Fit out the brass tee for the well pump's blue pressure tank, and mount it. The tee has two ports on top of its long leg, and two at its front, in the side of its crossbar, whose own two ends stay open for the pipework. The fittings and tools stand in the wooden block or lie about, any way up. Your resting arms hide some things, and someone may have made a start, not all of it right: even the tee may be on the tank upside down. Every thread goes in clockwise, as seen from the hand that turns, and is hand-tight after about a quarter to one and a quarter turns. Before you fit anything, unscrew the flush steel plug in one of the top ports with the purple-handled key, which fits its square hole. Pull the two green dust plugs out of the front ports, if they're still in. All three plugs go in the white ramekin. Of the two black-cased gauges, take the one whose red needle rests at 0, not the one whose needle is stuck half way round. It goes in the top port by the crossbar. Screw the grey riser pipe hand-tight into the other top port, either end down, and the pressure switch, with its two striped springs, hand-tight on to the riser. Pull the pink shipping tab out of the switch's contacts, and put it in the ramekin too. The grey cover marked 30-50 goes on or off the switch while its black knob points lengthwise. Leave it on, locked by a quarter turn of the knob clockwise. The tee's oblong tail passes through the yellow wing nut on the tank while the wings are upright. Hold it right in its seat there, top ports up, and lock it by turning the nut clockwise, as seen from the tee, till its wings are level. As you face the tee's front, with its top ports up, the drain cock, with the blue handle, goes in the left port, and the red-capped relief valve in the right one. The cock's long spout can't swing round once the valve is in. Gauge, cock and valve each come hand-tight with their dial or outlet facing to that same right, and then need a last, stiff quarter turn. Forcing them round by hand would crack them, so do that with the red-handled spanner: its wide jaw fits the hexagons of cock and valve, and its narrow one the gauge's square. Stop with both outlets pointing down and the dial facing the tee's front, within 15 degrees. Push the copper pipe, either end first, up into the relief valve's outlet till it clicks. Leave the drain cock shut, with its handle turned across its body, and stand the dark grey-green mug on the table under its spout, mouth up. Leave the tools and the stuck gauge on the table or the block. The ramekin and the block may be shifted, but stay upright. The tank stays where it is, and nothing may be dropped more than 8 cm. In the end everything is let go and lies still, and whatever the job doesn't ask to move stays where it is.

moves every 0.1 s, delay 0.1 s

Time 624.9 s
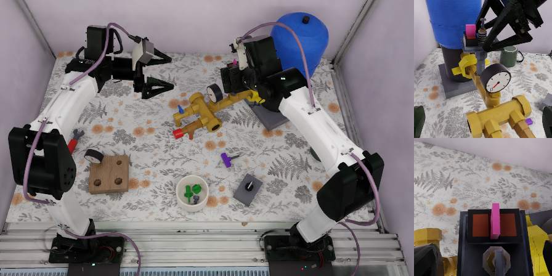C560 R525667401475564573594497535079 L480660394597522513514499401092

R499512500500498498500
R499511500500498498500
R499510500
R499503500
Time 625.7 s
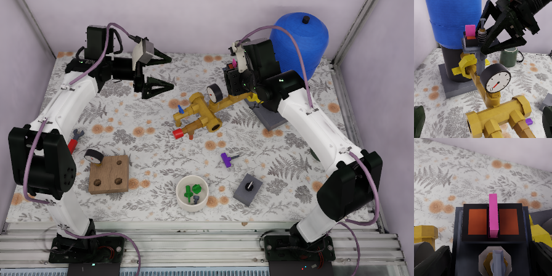C560 R525670401475564572593495536058 L480660394597522513514499401092

R500500499500500500460
R500500499500500500460
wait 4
R504501500499504500490
R508502501499507500490
R506502500499511501490
R504503499499514501490
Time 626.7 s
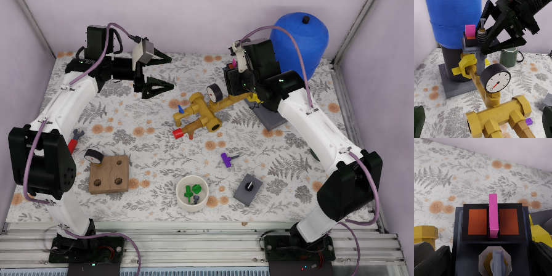C560 R525670402475564572593496536058 L480660394597522513514499401092

R504503499499517501490
R505503499499519500490
R505503499499519500490
R505503498498519500490
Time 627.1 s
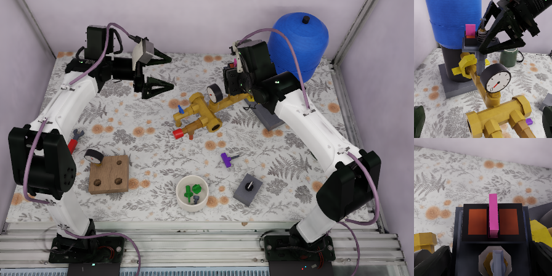C560 R526670401482563575597498525058 L480660394597522513514499401092

R505504498498519500490
R505504498497519500490
R505504497497520500490
R505504497497520500490
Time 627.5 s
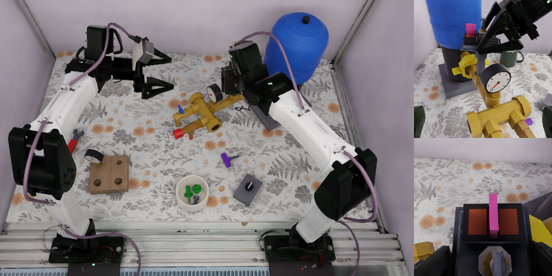C560 R526670401492563578599499511058 L480660394597522513514499401092

R505504497497520500490
R505505496497519500490
R505505496497519499490
R505505495497519499490
